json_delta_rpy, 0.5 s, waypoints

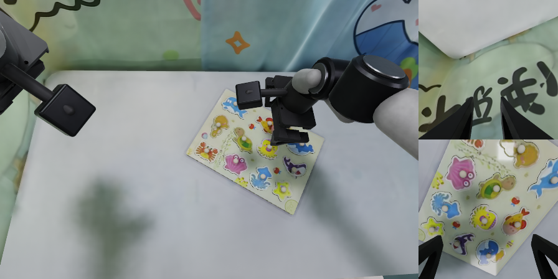R 475 -222 136, -2 16 -99, 100 -2 -3, 89. L 446 185 314, 21 37 -91, -87 49 0, 27. Camera 251 -48 607, 37 -7 -93, -5 -100 6

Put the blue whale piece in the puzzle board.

{"right": {"position": {"x": -4.0, "y": 21.8, "z": 8.2}, "rotation": {"roll": -1.1, "pitch": -1.6, "yaw": 0.2}, "grip": 1.00}, "left": {"position": {"x": -0.2, "y": 0.1, "z": -0.1}, "rotation": {"roll": -0.1, "pitch": 0.0, "yaw": 0.0}, "grip": 0.32}}
